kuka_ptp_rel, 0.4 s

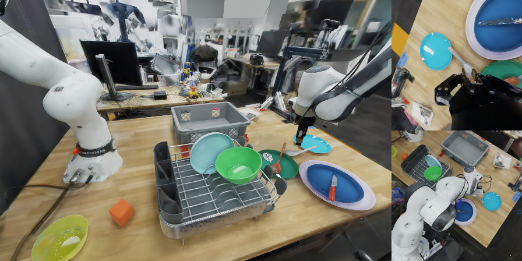R joints -5 37 1 -113 -31 150 -14, 608 -79 92, 3 -27 -96, -59 77 -24, 27. Camera 170 565 528, 81 -24 -54, -27 -96 2

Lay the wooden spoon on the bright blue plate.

PTP_REL {A1 1.52, A2 -0.76, A3 -0.24, A4 -0.24, A5 5.56, A6 -0.54, A7 12.25}
GRIP(27.6)
